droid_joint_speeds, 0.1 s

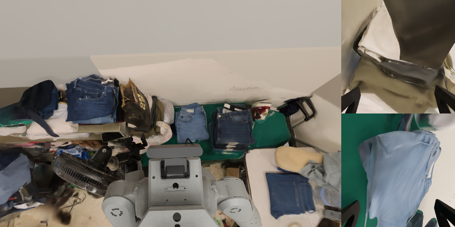R joints 28 -27 34 104 70 -32 -4, 334 -115 52, 90 8 -42, 42 4 91, 89. L joints -44 -7 7 -132 15 23 4, 355 237 240, 92 -2 -39, 10 -95 29, 89. Camera 51 3 1490, 34 0 -94, -4 -100 -2

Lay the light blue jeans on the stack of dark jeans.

[-0.02, 0.03, 0.00, -0.08, -0.03, 0.03, -0.10, 0.01, 0.00, 0.00, 0.00, 0.00, 0.00, 0.00, 0.00, 0.01]
